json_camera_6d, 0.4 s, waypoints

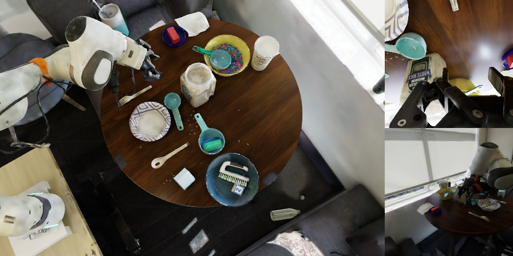R -120 -216 960, 47 8 88, -27 -94 23, 66. Camera 968, 0 -29 -96
{"arm": {"position": [-0.120, -0.216, 0.960], "rotation": [-0.840, 0.345, 0.419, -0.270, -0.935, 0.229], "gripper": 0.066}}

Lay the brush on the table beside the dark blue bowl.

{"arm": {"position": [-0.085, -0.085, 0.904], "rotation": [-0.895, 0.125, 0.427, -0.074, -0.988, 0.135], "gripper": 0.062}}
